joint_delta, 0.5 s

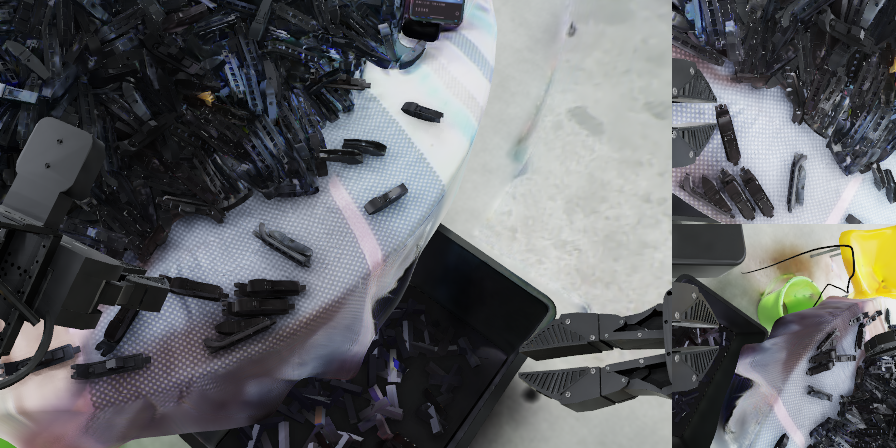R joints -44 -76 52 -132 -51 40 36, 376 -119 91, 11 66 -75, 98 -18 0, 19. L joints -64 66 -59 -106 108 71 31, 471 251 55, 33 -17 -93, -45 -89 1, 19. Camera 225 63 650, 47 -1 -89, -1 -100 0

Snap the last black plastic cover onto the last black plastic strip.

R500500500500500500500501 L442374484566372558379505
